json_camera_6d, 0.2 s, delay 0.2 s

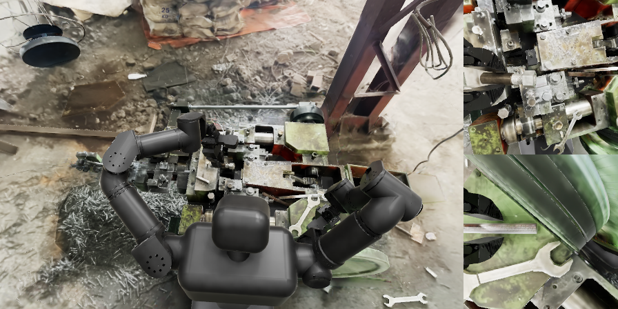R 391 318 1180, -1 54 84, -60 -67 43, 26. L -54 41 1189, 23 59 77, -29 80 -53, 21. Camera 1173, 1 -55 -84
{"right": {"position": [0.391, 0.318, 1.180], "rotation": [-0.797, 0.504, -0.334, -0.604, -0.672, 0.428], "gripper": 0.026}, "left": {"position": [-0.054, 0.041, 1.189], "rotation": [0.929, 0.098, -0.357, -0.287, 0.799, -0.528], "gripper": 0.021}}

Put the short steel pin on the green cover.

{"right": {"position": [0.390, 0.318, 1.178], "rotation": [-0.797, 0.499, -0.341, -0.604, -0.673, 0.426], "gripper": 0.033}, "left": {"position": [-0.054, 0.041, 1.189], "rotation": [0.929, 0.097, -0.357, -0.287, 0.799, -0.528], "gripper": 0.000}}
